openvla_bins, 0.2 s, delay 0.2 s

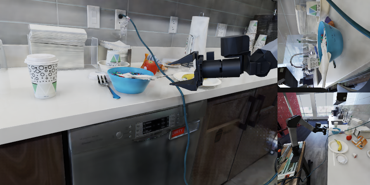R 109 -60 577, -91 1 41, 13 95 28, 62. Camera 234, 8 -93 -35

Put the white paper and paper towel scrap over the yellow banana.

117 127 132 127 151 136 207
